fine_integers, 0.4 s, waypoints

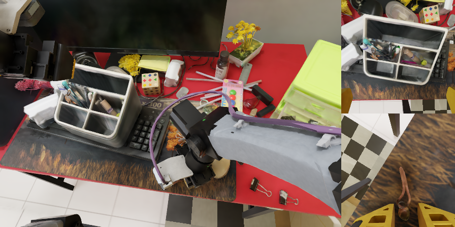R 189 25 13, -19 29 -94, 82 57 0, 19. L 279 298 302, 45 -1 -89, 0 -100 1, 93. Camera 56 -1 558, 50 15 -85, 15 -98 -8
18856,2536,1278,-13124,-24967,-2360,1874,27921,29813,30199,30478,15,7264,9300

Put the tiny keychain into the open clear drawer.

18646,2217,1097,-13209,-24896,-2155,417,27913,29807,30211,30474,13,7269,9300
